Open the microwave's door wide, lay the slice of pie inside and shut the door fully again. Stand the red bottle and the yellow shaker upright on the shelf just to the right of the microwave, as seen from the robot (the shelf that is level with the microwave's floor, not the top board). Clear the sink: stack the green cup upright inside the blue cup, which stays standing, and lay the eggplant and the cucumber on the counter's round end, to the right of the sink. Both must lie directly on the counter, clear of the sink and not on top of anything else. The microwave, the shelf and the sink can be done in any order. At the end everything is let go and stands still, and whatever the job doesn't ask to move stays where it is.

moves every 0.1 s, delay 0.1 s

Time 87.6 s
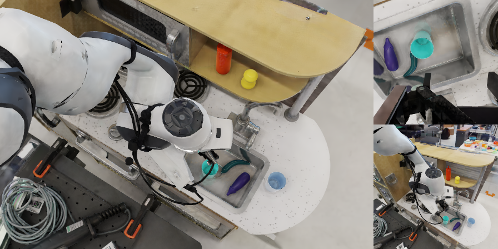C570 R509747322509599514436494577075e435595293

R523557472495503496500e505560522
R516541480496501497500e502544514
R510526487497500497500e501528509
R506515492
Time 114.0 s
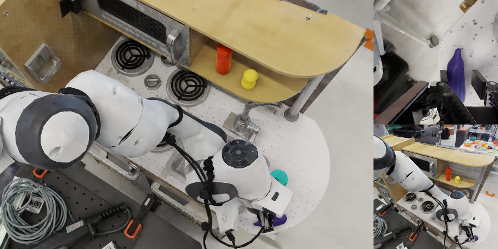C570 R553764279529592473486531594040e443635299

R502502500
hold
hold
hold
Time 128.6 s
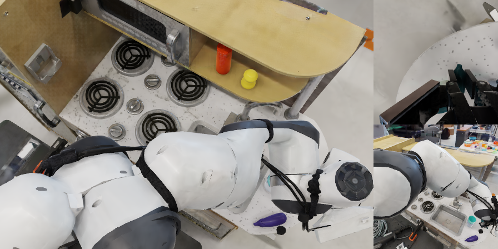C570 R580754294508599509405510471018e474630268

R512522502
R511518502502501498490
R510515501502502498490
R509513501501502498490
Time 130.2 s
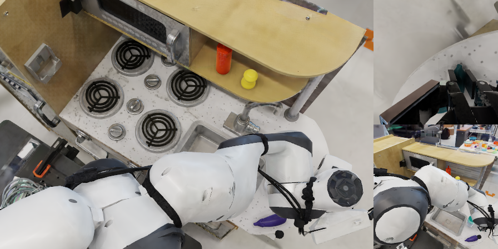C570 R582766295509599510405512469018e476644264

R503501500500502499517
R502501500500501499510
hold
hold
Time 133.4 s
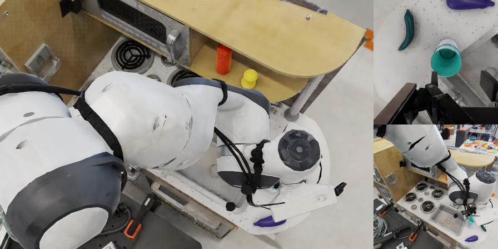C570 R553737303510599508405512471059e459599278

R456487509502500500507
R454487509502500500507
R451487510502501501508
R459487507
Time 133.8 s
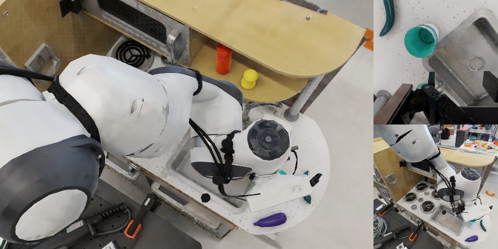C570 R539736308510599508405512470066e453593280

R458487508502501500508
R457487508502502500508
R453488510502503500507
R460488508502503500500
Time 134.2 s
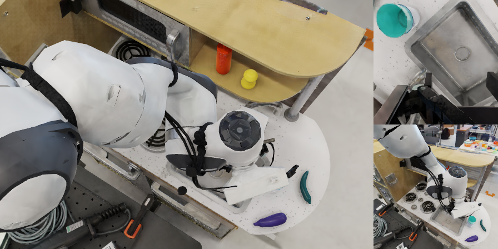C570 R529736312510599508406512469073e448589282

R459488509502503500507
R458487509502503500508
R456487509502503500508
R462487507502503501500
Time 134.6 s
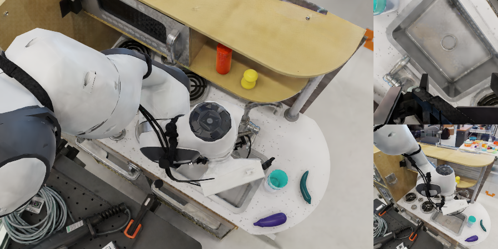C570 R517736316510599509406512469081e443586283

R466488506502503501507
R471488505502503500507
R475488503502503500506e482486499
R478489503501503500500
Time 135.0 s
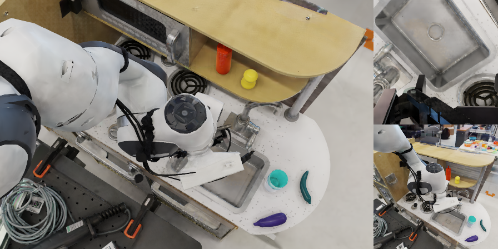C570 R506736320510599509406512469088e438583284

R482489502
R486489500
R490489498501503500500
R491489498502503500500
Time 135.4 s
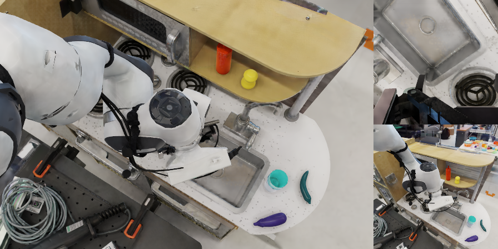C570 R501736322509599509406512468088e435583285

R492489498502503500500
R491489499502503500500
R492489500502503500500
R494489499502503500500
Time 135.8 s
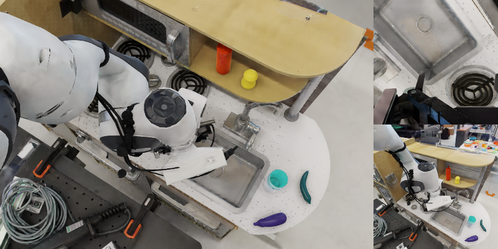C570 R499735322510599509406512469088e434582285

R496489499502503500500
R497490498501503500500
R498490498501503500500
R498490498501503500500
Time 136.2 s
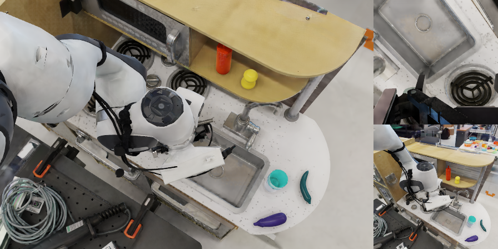C570 R498735322510599509406512469088e433582285

R499491497
R500493497
R500496498
hold
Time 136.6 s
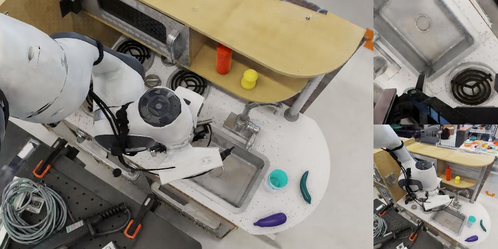C570 R498733322510599510405512471088e432580284

hold
R500502501
R500502501
R500502501
R500502501
R500502501
R501502500
R501502500
R501502500
R500502501
R500502501
R500502501
R501502501
R501502501
R501501501
R502501501
R502500501
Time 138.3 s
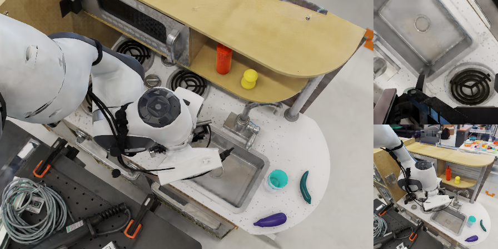C570 R497733321510599509405512471088e432580284

hold
hold
hold
hold
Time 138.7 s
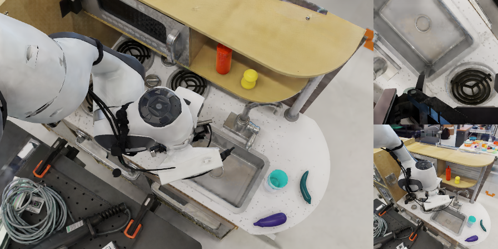C570 R498733322510599509405512471088e432580284

done
